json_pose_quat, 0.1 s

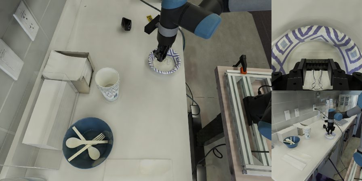R 502 -183 47, 0 0 -100, -60 -80 0, 31. Camera 591 331 685, 3 -46 -89, -100 -7 0
{"arm": {"position": [0.502, -0.183, 0.047], "rotation": [0.001, 0.949, -0.314, 0.000], "gripper": 0.031}}

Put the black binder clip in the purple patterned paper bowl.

{"arm": {"position": [0.502, -0.177, 0.031], "rotation": [0.000, 0.950, -0.312, -0.003], "gripper": 0.004}}
